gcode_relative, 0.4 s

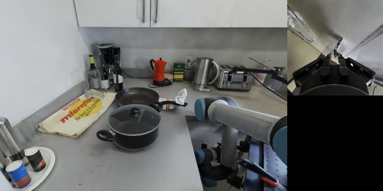R 249 -355 151, -45 -84 -30, 26 -45 85, 24. Camera 276 529 921, 55 -70 -45, -79 -62 0

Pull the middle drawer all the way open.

G91 G1 X0.4 Y0.0 Z-0.3 A-0.5 B0.1 C0.1 S16.0
